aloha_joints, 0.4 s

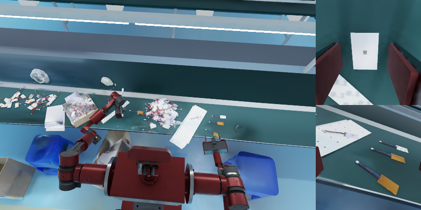R joints 74 -67 -80 -127 18 42 -8, 390 -421 121, 94 0 -35, 10 -95 29, 92. L joints -128 -82 132 -82 -30 105 36, 569 328 27, 1 1 -100, -97 -22 -1, 42. Camera -136 -41 1335, 53 3 -84, 8 -100 1
[-2.234, -1.423, 2.302, -1.425, -0.531, 1.837, 0.629, 0.45, 1.289, -1.162, -1.396, -2.217, 0.307, 0.738, -0.142, 1.00]

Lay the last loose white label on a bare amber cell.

[-2.228, -1.423, 2.304, -1.418, -0.526, 1.825, 0.633, 0.46, 1.289, -1.162, -1.396, -2.217, 0.307, 0.738, -0.142, 1.00]
